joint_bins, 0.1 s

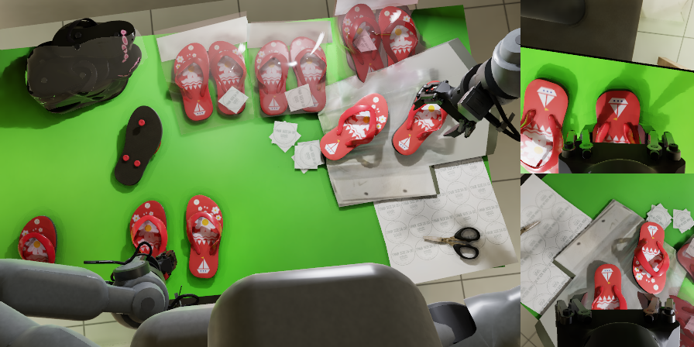R joints 72 26 -137 101 6 24 -46, 380 -355 153, -3 19 -98, 70 70 12, 76. L joints -2 -34 107 -129 72 25 62, 182 215 16, 25 4 -97, -14 99 0, 59. Camera 114 0 1339, 16 -2 -99, -10 -100 0

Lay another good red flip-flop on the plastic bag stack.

128 128 128 128 128 128 128 218 123 132 128 120 128 125 132 126
